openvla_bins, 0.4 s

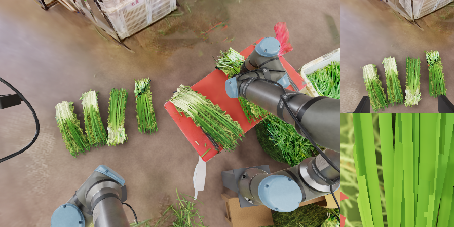R 361 -171 984, 1 25 97, -90 43 -11, 87. L -453 -41 515, -7 -25 97, 99 -10 5, 88. Camera 1329, -2 -25 -97

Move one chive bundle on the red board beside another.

135 140 122 128 128 128 254 128 128 128 128 128 128 255
